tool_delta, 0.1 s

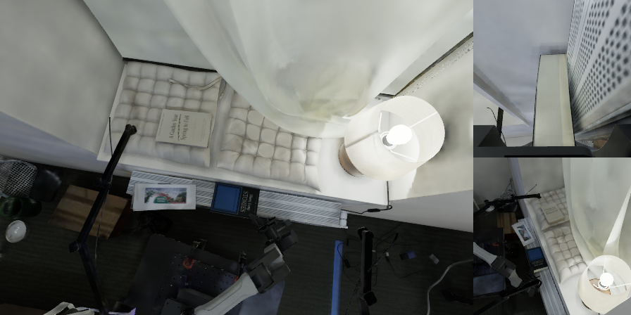R 63 1215 12, -50 6 86, -1 100 -8, 42. Camera 1046, 0 97 24, 100 0 0

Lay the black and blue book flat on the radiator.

R500507502497501498459
